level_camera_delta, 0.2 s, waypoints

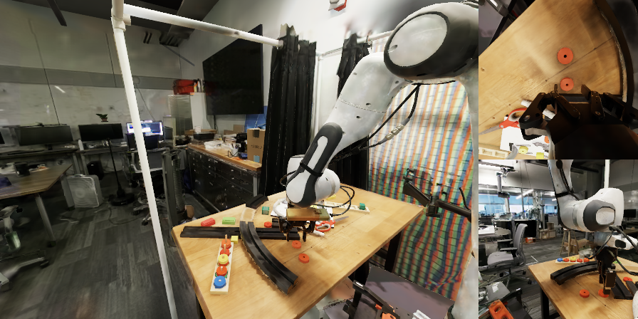R 215 494 633, 1 100 0, -100 1 5, 59. Camera 524, -1 24 97, 100 3 0

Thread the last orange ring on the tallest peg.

R503501496500499502499
